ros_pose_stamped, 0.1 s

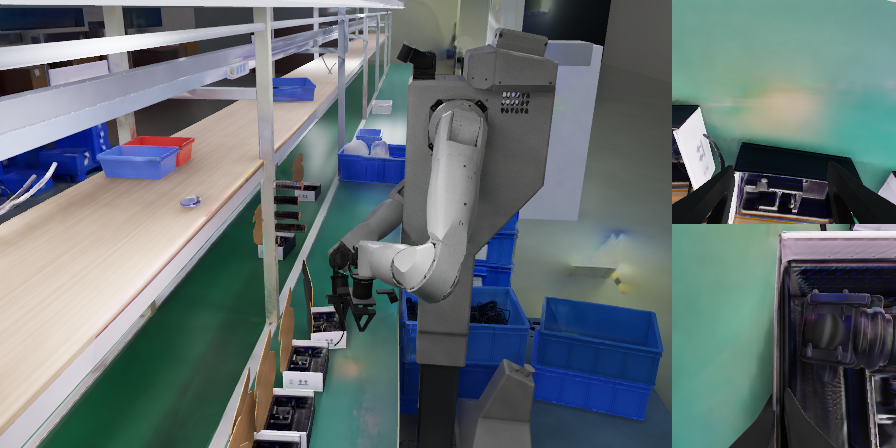R 324 10 40, -15 55 -82, 97 26 -1, 4. L 248 207 153, 5 2 -100, -25 97 1, 57. Camera 101 1728 1019, 13 -93 -34, -99 -14 0
right_pose: {position: {x: 0.3239, y: 0.0103, z: 0.0395}, orientation: {x: -0.584, y: -0.756, z: -0.178, w: 0.237}}
right_gripper: {position: 0.0040}
left_pose: {position: {x: 0.2476, y: 0.2065, z: 0.1529}, orientation: {x: -0.124, y: 0.992, z: 0.006, w: 0.024}}
left_gripper: {position: 0.0566}

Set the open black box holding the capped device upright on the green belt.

right_pose: {position: {x: 0.3249, y: 0.0074, z: 0.0460}, orientation: {x: -0.583, y: -0.757, z: -0.181, w: 0.235}}
right_gripper: {position: 0.0010}
left_pose: {position: {x: 0.2476, y: 0.2065, z: 0.1530}, orientation: {x: -0.125, y: 0.992, z: 0.006, w: 0.024}}
left_gripper: {position: 0.0568}
